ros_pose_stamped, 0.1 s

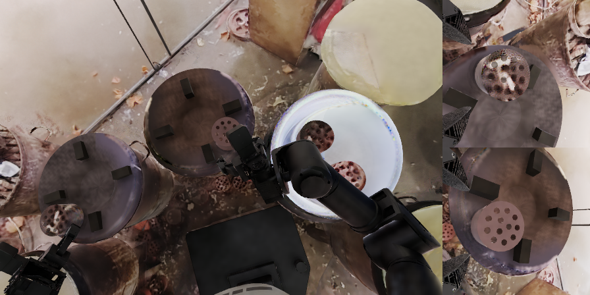R 423 -100 99, 54 16 -82, 25 -97 -3, 92. L 317 508 96, 47 30 -83, 53 -85 0, 91. Camera 275 -87 857, 21 4 -98, -28 -95 -10
right_pose: {position: {x: 0.4233, y: -0.0996, z: 0.0993}, orientation: {x: -0.948, y: -0.114, z: -0.293, w: 0.051}}
right_gripper: {position: 0.0918}
left_pose: {position: {x: 0.3168, y: 0.5080, z: 0.0955}, orientation: {x: -0.920, y: -0.263, z: -0.280, w: 0.082}}
left_gripper: {position: 0.0914}

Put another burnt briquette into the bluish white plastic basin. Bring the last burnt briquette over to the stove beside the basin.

right_pose: {position: {x: 0.4237, y: -0.1050, z: 0.0875}, orientation: {x: -0.951, y: -0.097, z: -0.292, w: 0.032}}
right_gripper: {position: 0.0914}
left_pose: {position: {x: 0.3169, y: 0.5081, z: 0.0957}, orientation: {x: -0.920, y: -0.263, z: -0.280, w: 0.082}}
